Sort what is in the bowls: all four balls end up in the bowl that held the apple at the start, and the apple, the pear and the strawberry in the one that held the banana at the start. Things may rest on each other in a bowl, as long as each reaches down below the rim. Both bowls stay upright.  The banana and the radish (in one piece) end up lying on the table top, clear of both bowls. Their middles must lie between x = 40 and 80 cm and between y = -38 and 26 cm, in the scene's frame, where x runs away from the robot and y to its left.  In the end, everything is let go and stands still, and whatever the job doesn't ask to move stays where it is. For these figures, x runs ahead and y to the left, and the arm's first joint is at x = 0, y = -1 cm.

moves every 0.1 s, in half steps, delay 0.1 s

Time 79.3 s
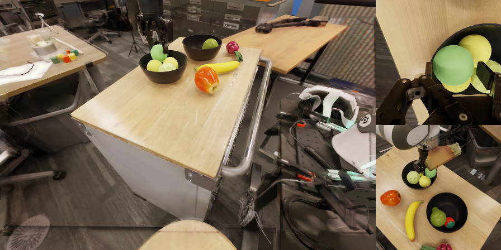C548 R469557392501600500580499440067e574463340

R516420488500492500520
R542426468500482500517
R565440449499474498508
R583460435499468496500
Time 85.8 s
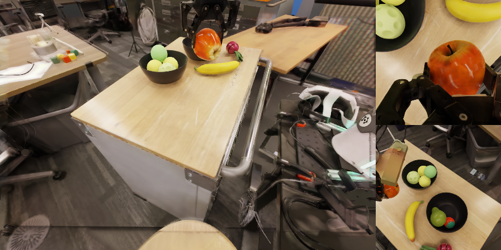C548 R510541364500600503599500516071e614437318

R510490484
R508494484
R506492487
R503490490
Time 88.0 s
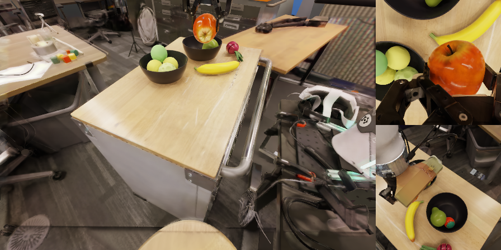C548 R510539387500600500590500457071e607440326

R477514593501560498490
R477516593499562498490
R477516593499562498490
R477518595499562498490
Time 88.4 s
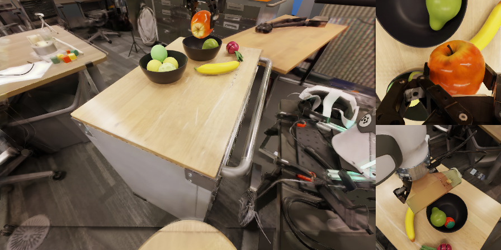C548 R508540400500600500574500433071e602442331

R477520595499562498490
R477526593501562498490
R477530593501560498490
R478540589499560496490
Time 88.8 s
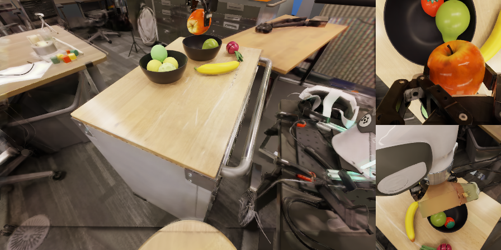C548 R506541412499600500552500414071e596446336

R479546587499562496490
R482566570499554498490
R484584554501548498490
R486594536501532498490
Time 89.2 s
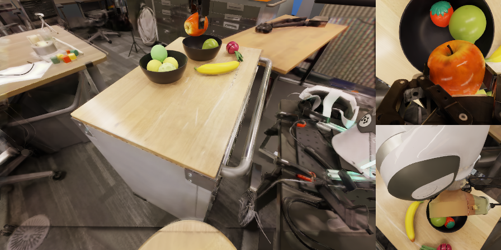C548 R505548420501600498528498404071e590451341

R485594527502520499490
R486584521504512501490
R489574520504510501490
R492552516504508501490
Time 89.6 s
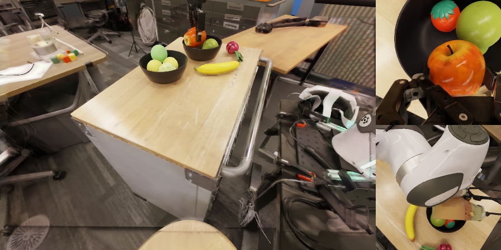C548 R504560422502600498522498403071e586455344

R494534513504508501490
R496520514503506503514
R497512512503506503512
R497512512503506503512
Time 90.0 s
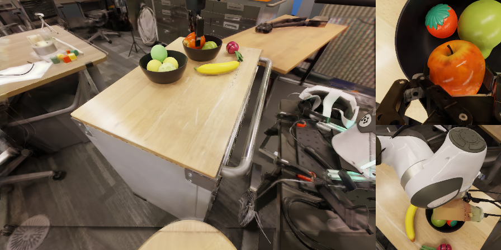C548 R504562422502600498522498402076e585456345

R497512512503506503507
R497502512504506501500
R497490512504506501500
R499468510
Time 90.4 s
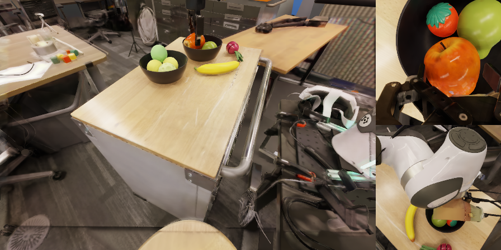C548 R504562423501600498521498402083e585456345

R500448508
R507424504
R517406498
R526392495
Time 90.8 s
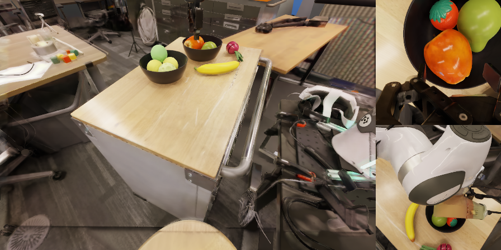C548 R502553423499600499521499402083e587454344

R535382493
R542390490
R546398490502504494500
R537436493503502495500
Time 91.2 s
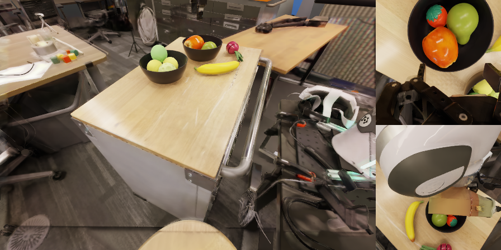C548 R506535421498600498520499402083e592450341

R527470499504502493500
R520496503504502493500
R517510505502502492500
R515512504502502492500
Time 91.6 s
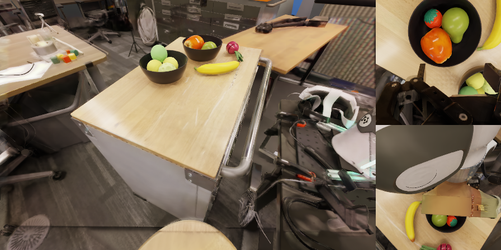C548 R507530421497600498520499402083e595448339

R515512504502502492500
R511510505502504494500
R505506503
R501504502
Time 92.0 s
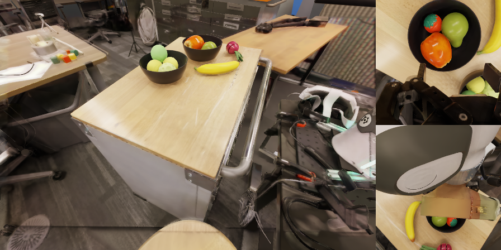C548 R509531421500600499519499402083e595448339

hold
hold
hold
hold
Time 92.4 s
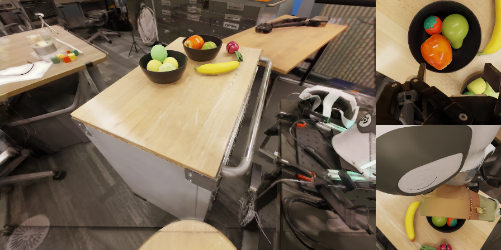C548 R509532421501600499519499402083e595448339

hold
hold
hold
hold
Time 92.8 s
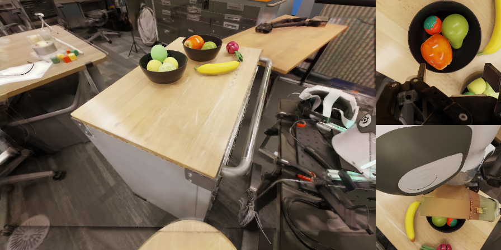C548 R509532421501600499519499402083e595448339

hold
hold
hold
hold
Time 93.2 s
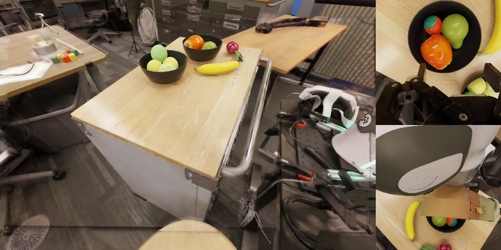C548 R509532421501600499519499402083e595448339

hold
hold
hold
hold
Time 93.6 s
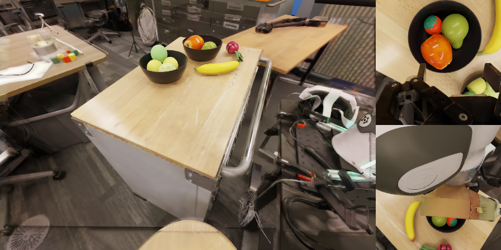C548 R509532421501600499519499402083e595448339

done
